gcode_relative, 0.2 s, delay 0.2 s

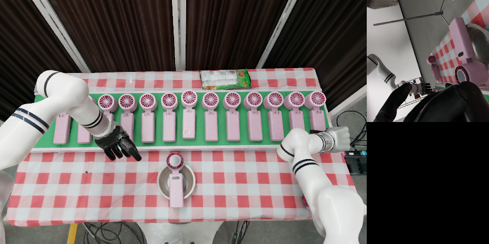R 511 -490 67, 76 14 -63, 14 -99 -5, 50, tips -31 93 118, -47 133 135, -42 84 79, -49 82 58, -69 84 49. L 364 129 203, -38 -88 -30, 30 19 -93, 46, tips 17 93 119, 37 130 140, 40 86 94, 46 86 65, 62 90 52. Camera 209 -6 889, 37 1 -93, 3 -100 0

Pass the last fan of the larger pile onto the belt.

T1 G91 G1 X-0.2 Y0.7 Z0.2 A0.0 B0.0 C0.0 S57.2
T2 G91 G1 X0.0 Y0.0 Z0.0 A0.0 B0.0 C0.0 S52.1
